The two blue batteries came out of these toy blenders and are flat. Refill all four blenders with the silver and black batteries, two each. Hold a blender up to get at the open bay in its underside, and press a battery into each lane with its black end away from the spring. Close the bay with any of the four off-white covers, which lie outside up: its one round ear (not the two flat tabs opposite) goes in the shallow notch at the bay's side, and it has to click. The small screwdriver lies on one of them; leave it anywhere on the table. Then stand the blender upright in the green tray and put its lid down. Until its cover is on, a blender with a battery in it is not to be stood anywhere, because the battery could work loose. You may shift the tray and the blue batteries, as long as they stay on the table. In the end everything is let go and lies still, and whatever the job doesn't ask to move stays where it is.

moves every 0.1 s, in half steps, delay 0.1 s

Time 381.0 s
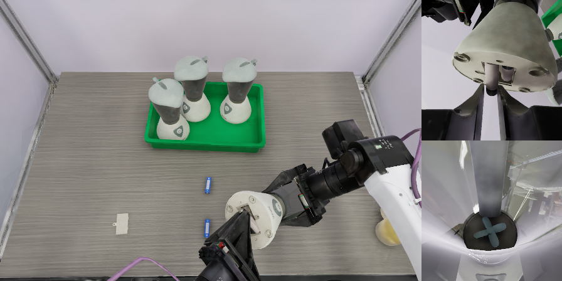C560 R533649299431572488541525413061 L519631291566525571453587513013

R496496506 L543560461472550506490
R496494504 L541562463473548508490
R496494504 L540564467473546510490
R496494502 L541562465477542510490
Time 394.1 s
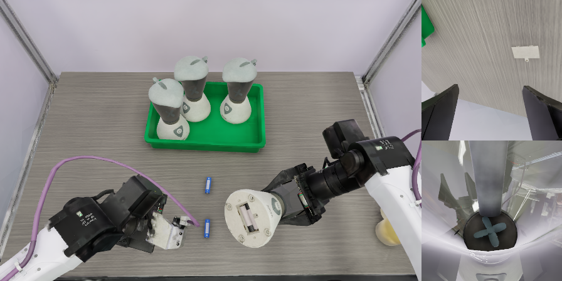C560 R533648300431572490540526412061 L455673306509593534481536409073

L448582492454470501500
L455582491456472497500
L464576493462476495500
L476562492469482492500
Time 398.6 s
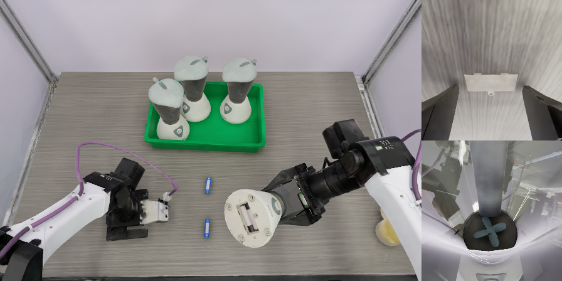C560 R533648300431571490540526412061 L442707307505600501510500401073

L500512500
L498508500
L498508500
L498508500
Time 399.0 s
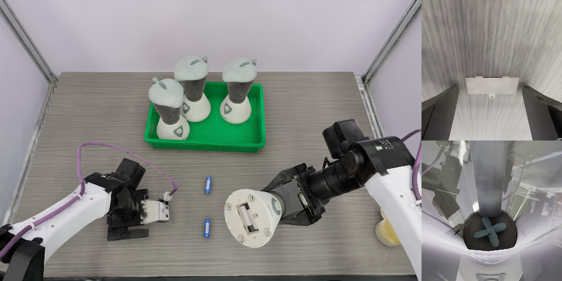C560 R533648300431571490540526412060 L442708307505600501511500401073

L498508500
L498508500
L498508500
L498506500
L498508500
L498506500500502500460
L498506500500502500460
L498506496498502500460
L498506496498500500460
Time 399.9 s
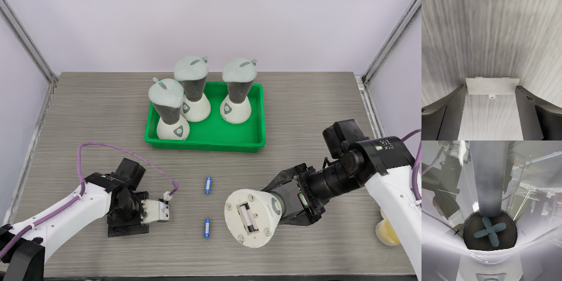C560 R533648300431571490540526412061 L442708307505600501511501401056

L498506496498500500460
L498506496498502500460
L498498496
L498490496
L498470496
L498450496
R512492507500502502490 L508442497498494498490
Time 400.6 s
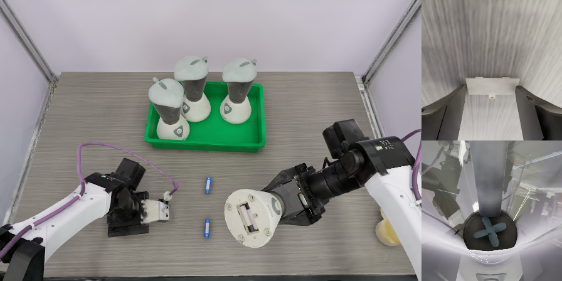C560 R533648300431571490540526412061 L442708306504600500511499401056

R523484516502506504490 L518436503500488494490
R542476537508514505490 L534438502499474486490
R550470552514518505490 L544444495493464481490
R537478541512512505490 L538454495493468483490
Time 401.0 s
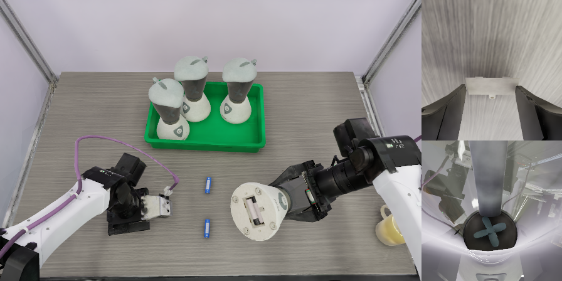C560 R538646304429571498532529410061 L444702307508600499519498402056

R531490550514512503490 L545456493491464481490
R528502562516512501490 L549458491489460481490
R520502556514508501490 L543462493491468483490
R523508576520512499490 L548460495489464483490
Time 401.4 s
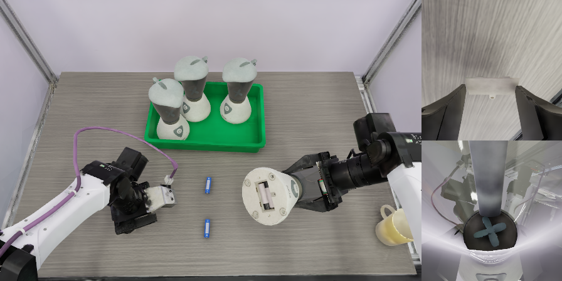C560 R544645311429570507524533409061 L450698306515599498534493406056

R518512585524514498490 L552460496487460481490
R513510573520510497490 L544464497489466485490
R512514583522514498490 L550460500489464483490
R510522591520516497490 L554456498485460481490
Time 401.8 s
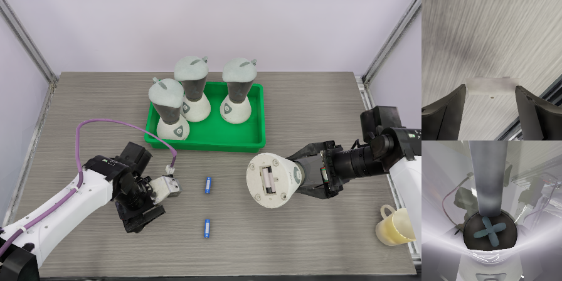C560 R545646319429569515520540411060 L456696306521598497548487413056

R507524601524520498490 L564448501483454479490
R505530607524522498490 L570442503484450477490
R499534604522524500490 L572438503482448477490
R495536602522524502490 L574436505482448477490
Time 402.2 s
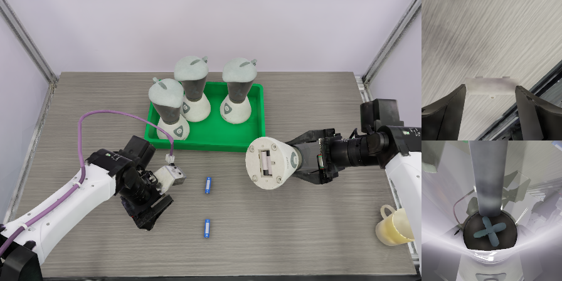C560 R546648331430565528511549414060 L464691306530595496563477426056

R491532598522524504490 L574434507480446477490
R483526593524522504490 L574432509480448477490
R478516587526522506490 L573428511480448477490
R476510583525522510490 L573426515482448477490
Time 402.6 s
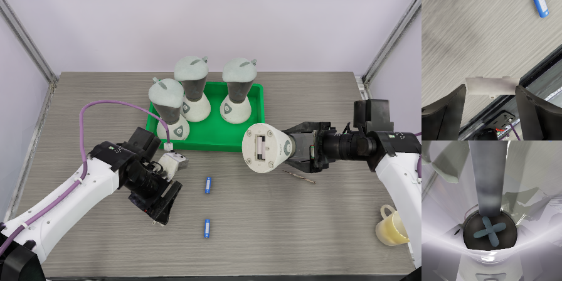C560 R544651340430560538502554416060 L473684308539592496576465446056

R475504572525522514490 L573424517482448477490
R475496564527520516490 L571422519480448477490
R474486552527520518490 L571420523480448475490
R473476540529518522490 L570418525480450475490
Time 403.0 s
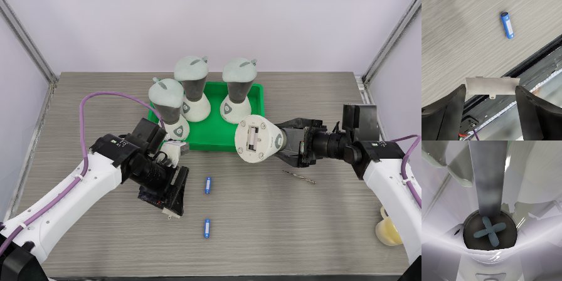C560 R540654345428553545491557418060 L483676310547588499584455469056

R480470533527514516490 L570416527482450473490
R488462527525512510490 L570414531482452473490
R494456526526508504490 L568412535484452473490
R496460522526506502490 L565410539482452473490
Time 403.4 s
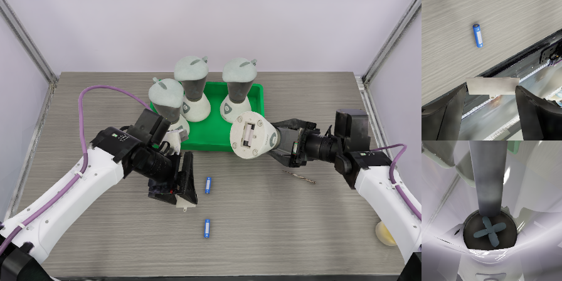C560 R538655347426547549484558420060 L491668313554584502584446494056

R497468518522506500490 L563408541484452471490
R497470516522506500490 L561408540484452471490
R497474514520504497490 L557406542484452471490
R501482514516504497490 L555404544484452471490
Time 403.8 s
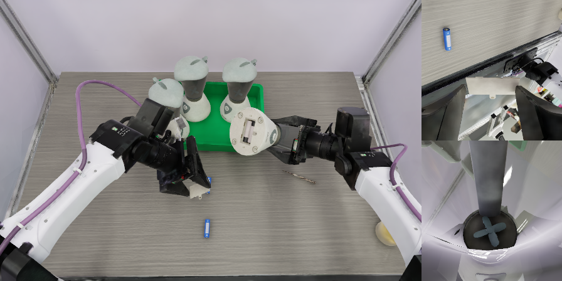C560 R537652348426544551483561423060 L498660318560579508577439518056

R503492514510504497490 L551402548484452471490
R505498512506504496490 L545402547484452471490
R503502508 L541402549484454471490
R502504504 L539402549484454471490
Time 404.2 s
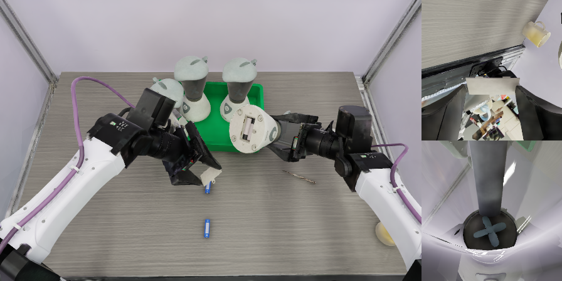C560 R537650350428542555482565426060 L504651323565575514565436541056

R500504502 L537402551486454471490
L532402552486452471490
L530406552488454471490
L528414554490456473490
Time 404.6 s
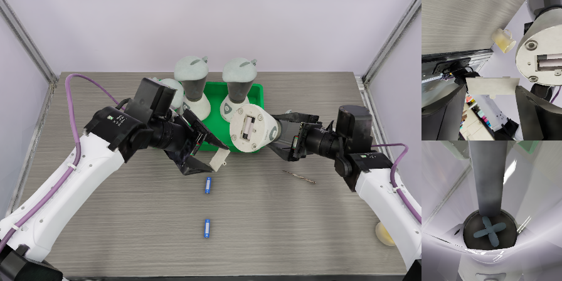C560 R537650350428542555482565427060 L508642329569570521547436560056

L523426548496462478490
L525440544499470482490
L525448540503476484490
L525452538505480486490
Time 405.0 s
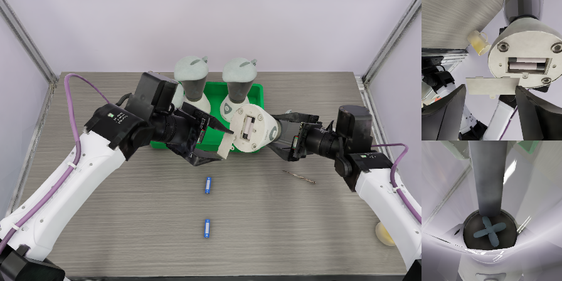C560 R537650350428542555482565427060 L512638334570567526533438571056

L524454536507484486490
L520454531509486489490
L518452529511486487490
L518452529513488489490
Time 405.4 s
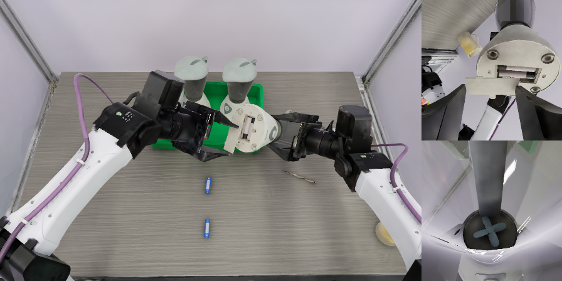C560 R537650350428542555482566427060 L515638336570566528527440575056

L518452527513488489490
L512454525513490491490
L509456521513492491490
L505452518515494491490
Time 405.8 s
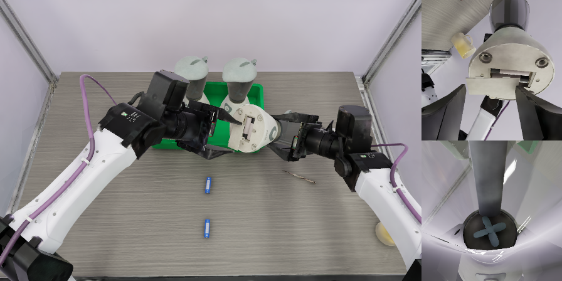C560 R537651350428542555482566427060 L516638338569566529524440577056

L503452516515496491490
L503452514515498493490
L501454514515498493490
L501458512514498495490
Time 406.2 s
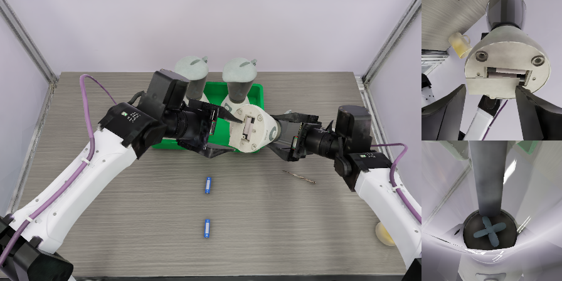C560 R537651350428542555482565426060 L517635339570564532522438575056

L499474508510498497490
L498488504
L498494500
L498494498
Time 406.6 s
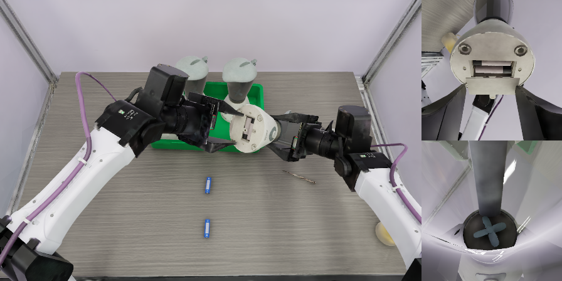C560 R537651350428542555482565426060 L517633340571562535520435573056

L498494498
L498494498
L498494498
L498494498
L498494496
L498494498
L498494498
L498494498
L498496498
L498496496
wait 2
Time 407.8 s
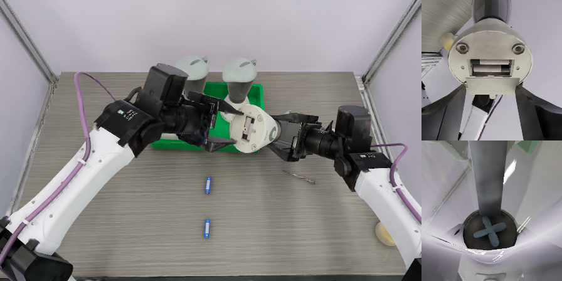C560 R537651350428542555482565426060 L517632340571561535520435573056

hold
L500506500
L500506500
L500506500
L504510502
L510514503
L512516503
L516520505
L520524507
